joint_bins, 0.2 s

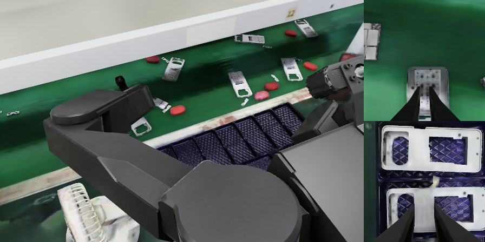R joints -37 15 111 -121 -28 -25 68, 99 71 20, 0 42 -91, 100 1 0, 26. L joints 69 -25 -101 67 112 48 -16, 603 210 30, 53 10 -84, 18 -98 1, 12. Camera -59 288 747, 59 -25 -77, -39 -92 0

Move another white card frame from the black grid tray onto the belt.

127 126 126 127 126 128 130 52 128 128 129 128 128 130 129 36
